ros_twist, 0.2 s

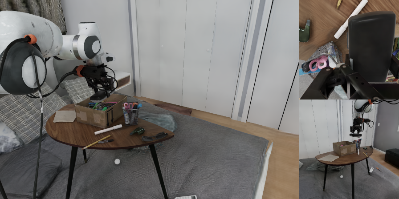R 670 141 195, 15 1 -99, -5 100 0, 63. Camera -92 -462 584, 83 38 -40, 41 -91 -1

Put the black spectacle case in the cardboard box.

twist: {linear: {x: 0.093, y: 0.112, z: -0.023}, angular: {x: 0.02, y: 0.01, z: -0.07}}
gripper: {position: 0.023}
